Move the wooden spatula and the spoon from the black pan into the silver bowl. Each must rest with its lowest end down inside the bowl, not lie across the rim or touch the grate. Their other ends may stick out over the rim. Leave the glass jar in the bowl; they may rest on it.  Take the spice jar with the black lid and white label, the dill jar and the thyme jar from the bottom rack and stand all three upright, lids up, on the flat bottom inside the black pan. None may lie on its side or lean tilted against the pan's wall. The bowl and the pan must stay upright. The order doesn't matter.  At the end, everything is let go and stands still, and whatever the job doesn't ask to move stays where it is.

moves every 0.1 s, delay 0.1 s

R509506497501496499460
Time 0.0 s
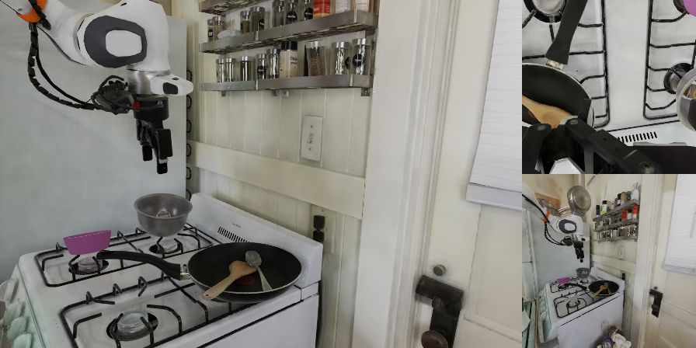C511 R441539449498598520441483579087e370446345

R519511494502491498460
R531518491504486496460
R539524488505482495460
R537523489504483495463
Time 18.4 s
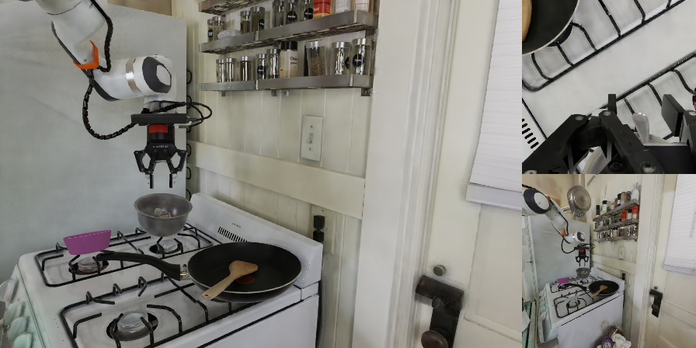C511 R436557479507596471401503486046e395452391

R511501456509503503500
R506501464508502503500
R507501463509502503500
R508502462509503502500
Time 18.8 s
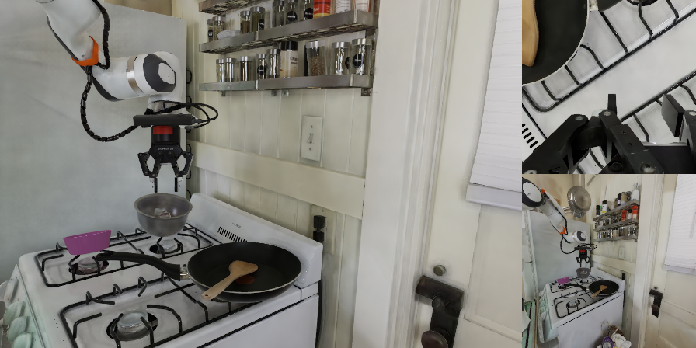C511 R442557469506597475401504491046e394449382

R511503457510504502500
R506503466509502502500
R507503464509502502500
R508503463510502502500
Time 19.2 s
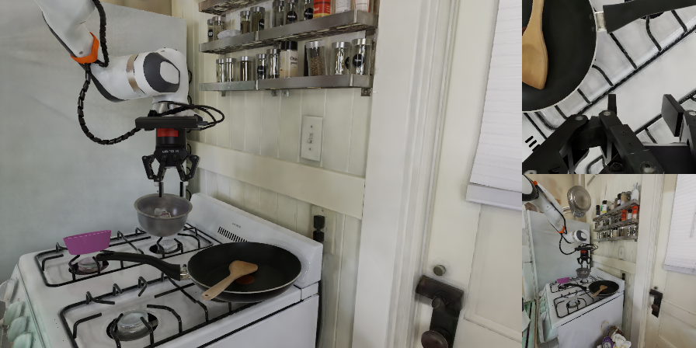C511 R448557459505598479400504496046e393446374

R511505459510503502500
R507504467509502502500
R507504466509502502500
R508505465510502501500
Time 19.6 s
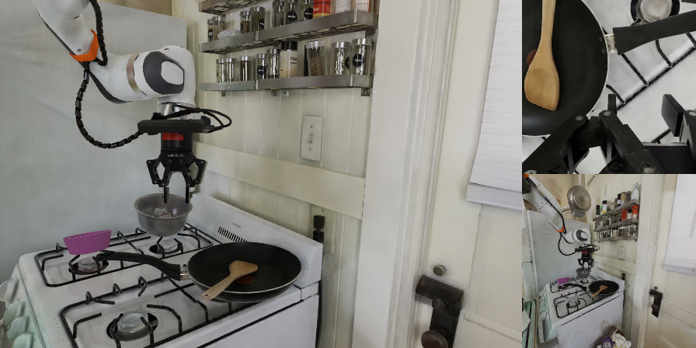C511 R454558448503598483400504501046e392445367

R511507461510503501500
R507506469509502501500
R508506467509502501500
R509506467509502500500
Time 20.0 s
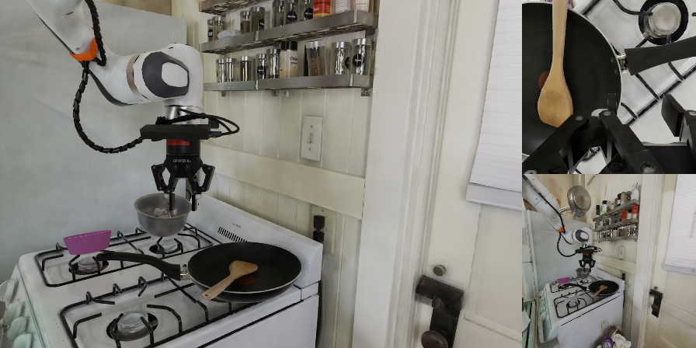C511 R460560438502599487400503507046e391444361

R512507462510503500500
R508506470509502500500
R508507468509502500500
R509507468509502499500
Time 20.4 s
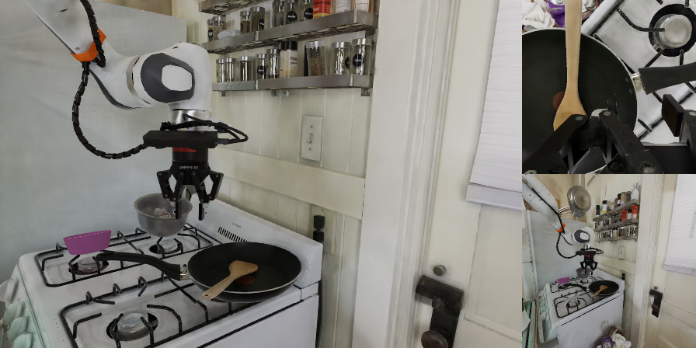C511 R465561428501600491401502512046e389444356

R513509463510502499500
R508507472508501499500
R509508470508501499500
R510508470509502499500
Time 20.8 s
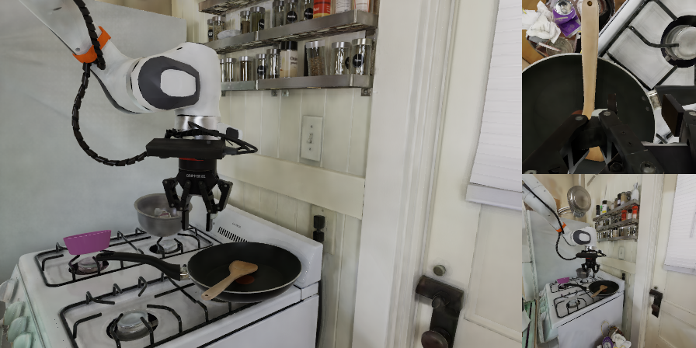C511 R471563418500600496402501517046e389444352

R512509467509502499500
R509508472508502499500
R506507477508501498500
R504506482508501498500
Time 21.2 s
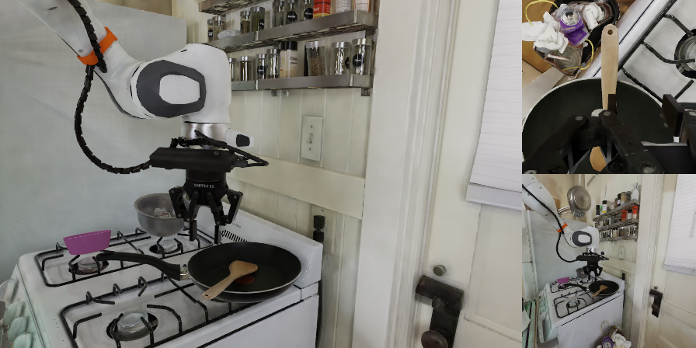C511 R477565409500600499402500522046e389444350

R502505485508500498500
R501505487507500499500
R500504489507500499500
R499503493507500499500
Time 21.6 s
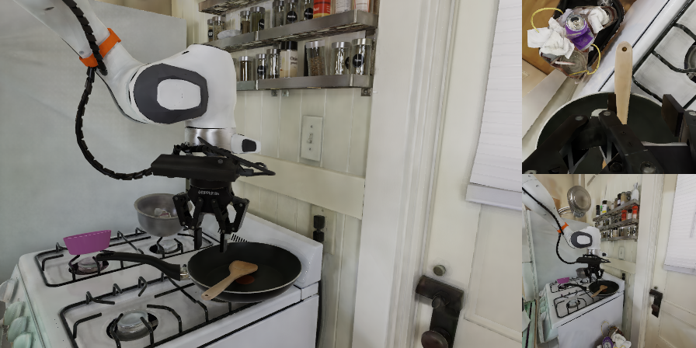C511 R480567403501600501403500524046e389444348

R498503495507499499500
R497503496507499499500
R497504496507499498500
R498504496507500498500
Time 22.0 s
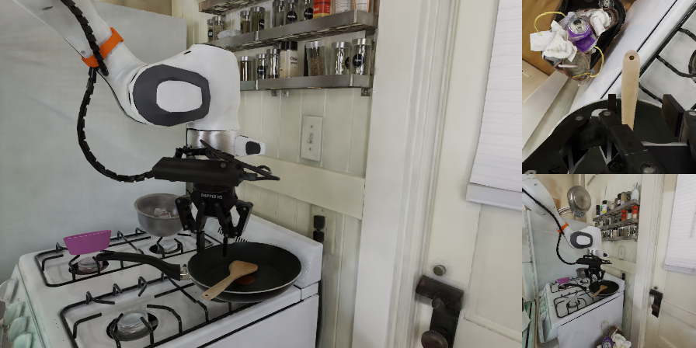C511 R481567400501600503403500526046e389445348

R496503498506499499500
R495502501506499499500
R494502503506498499500
R494502504505498499500
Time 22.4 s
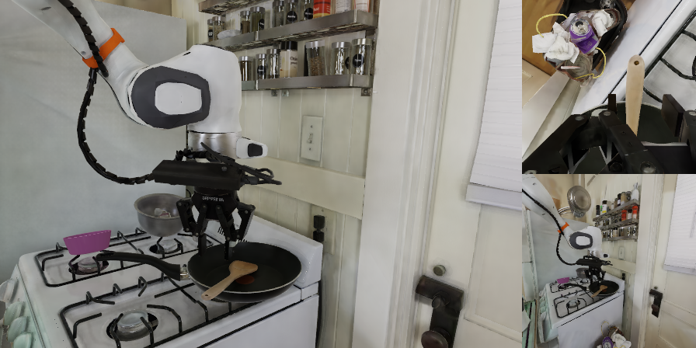C511 R482568398501600504404500527046e389445347

R494502504505498499500
R494502504505498499500
R494501503505499499500
R495500501503499499500
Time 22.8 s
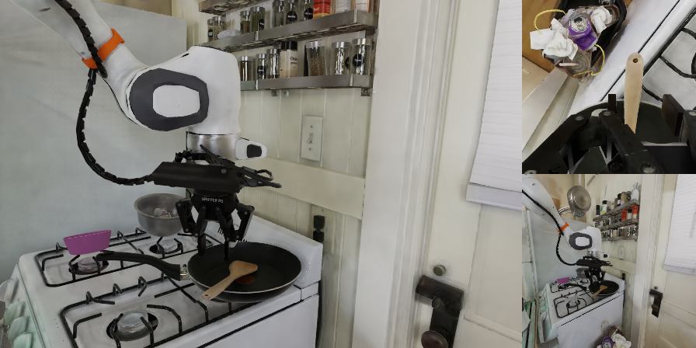C511 R482568399501600506403500526046e388445347

R496499500
R498498500
hold
hold
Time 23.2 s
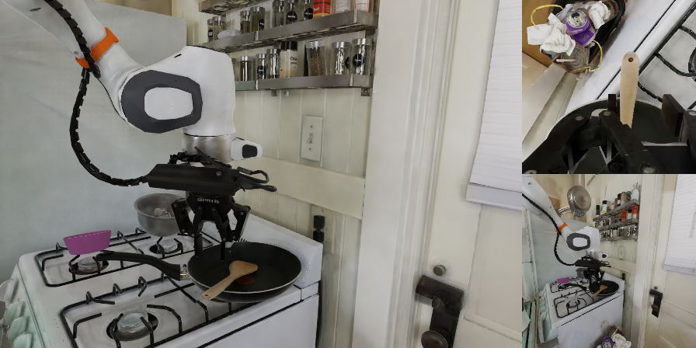C511 R480568399502600508403500525046e387445345

hold
hold
hold
hold
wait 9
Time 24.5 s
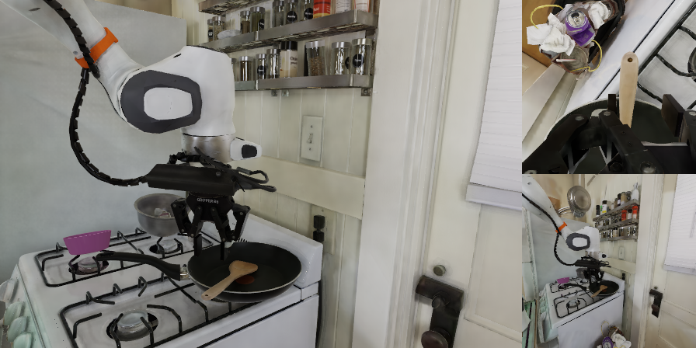C511 R480568399502600508403499525046e387445345

hold
R502499500
R502508501
R502518502
R502532504
R502543505500499500500
R499548506
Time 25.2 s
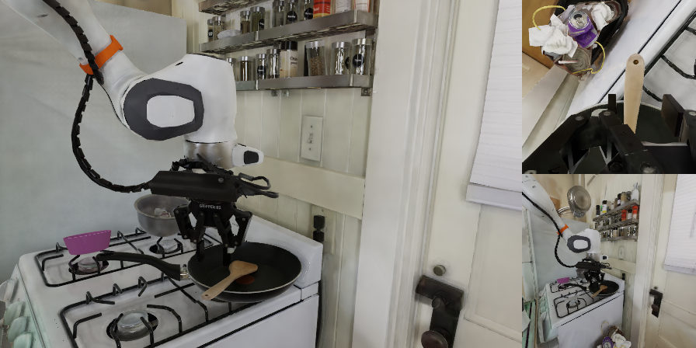C511 R482572399503600507403501525046e390445349

R498548506
R498538505
R499529504
R499516503
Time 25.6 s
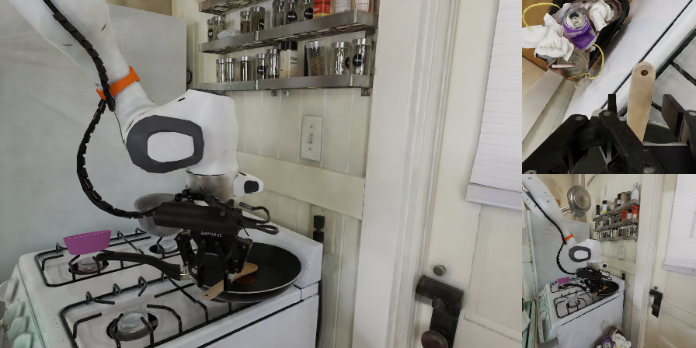C511 R482585400502600506403500524046e398445358

R499508502
R499502502
R498499503
R498499503
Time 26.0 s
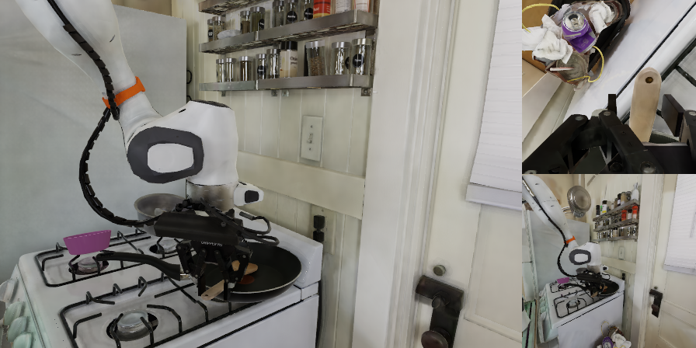C511 R482588400502600506403500524046e400446361

R498499504
R498499503502500500460
R497499502502500500460
R497499501501500500460
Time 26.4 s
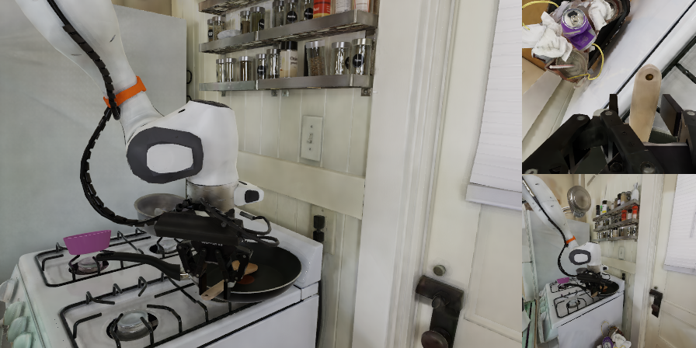C511 R482588401502600507403500524038e401446361

R497499500501500500466
R497499500501500500476
R497499500501500500477
R497499500501500500477
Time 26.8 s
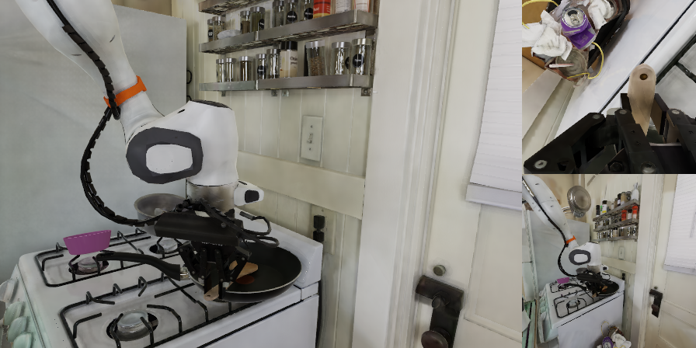C511 R482588401502600508403500524023e400446361

R498499500
hold
hold
hold
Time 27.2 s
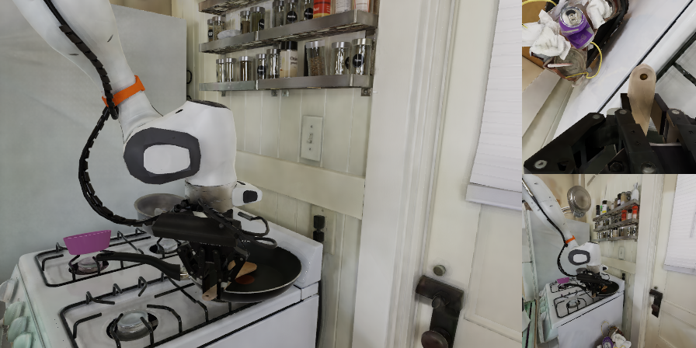C511 R481588401502600508403500524023e400446360

R501488500
R501477500
R500460499
R499446497
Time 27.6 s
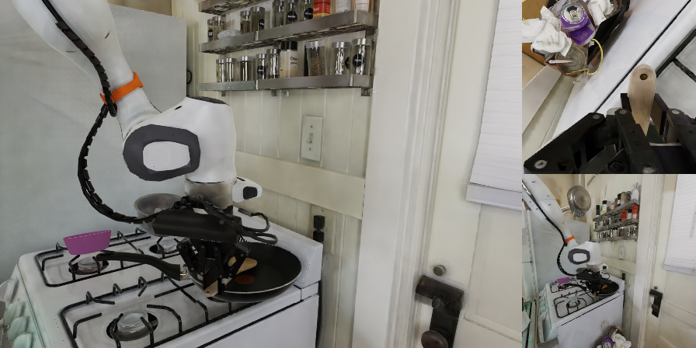C511 R482586402503600510403500523023e398445358

R500454496
R501467495498502501490
R501484494497502501490
R501494494495502501490
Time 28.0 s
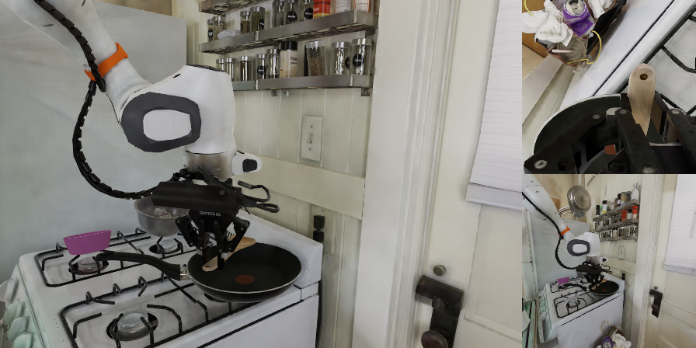C511 R481574402502599513402500522023e391445349

R502499494495503501490
R502500494495503501490
R503500495496502501490
R504499497497502500490
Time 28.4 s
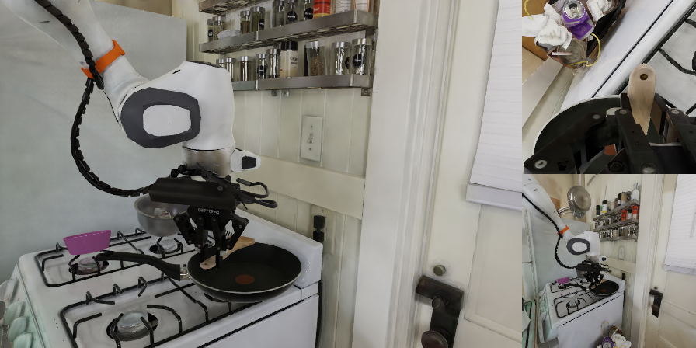C511 R480573402502599511403500523023e390445348

R505500498
R504501499
R502502500
R501502500
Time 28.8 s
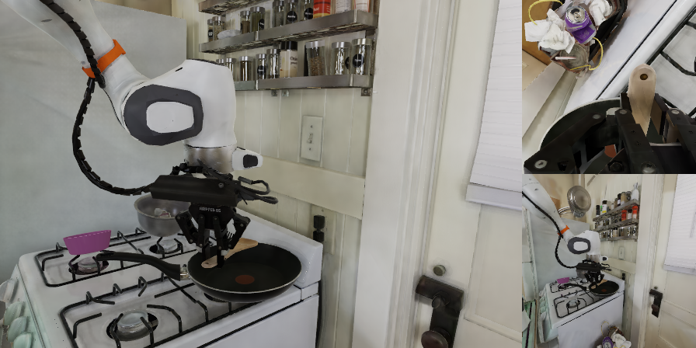C511 R481573401502600509403500524023e390445349

hold
hold
hold
hold
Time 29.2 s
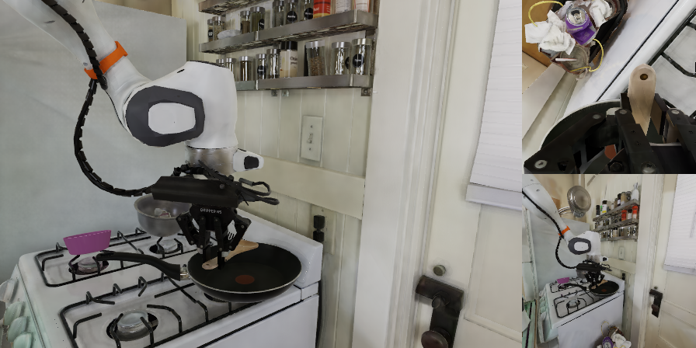C511 R482573401502600508403500524023e391445350

hold
R491494510500502501490
R482488520499505501490
R473483528499508502490
R467479532499509502490
R465477532499509501490
